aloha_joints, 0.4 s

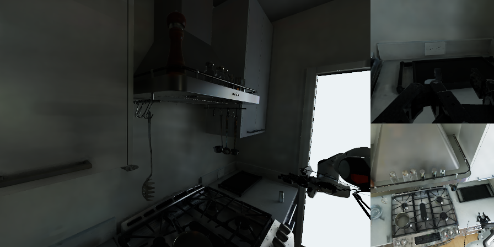R joints -56 19 6 -109 103 119 49, 604 -442 229, 98 15 -13, 15 -99 0, 43. Camera -15 687 691, 89 -46 -8, -45 -89 3
[-0.983, 0.332, 0.106, -1.908, 1.798, 2.082, 0.859, 0.49]

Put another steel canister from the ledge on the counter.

[-0.959, 0.081, 0.128, -2.043, 1.760, 2.126, 0.995, 0.49]
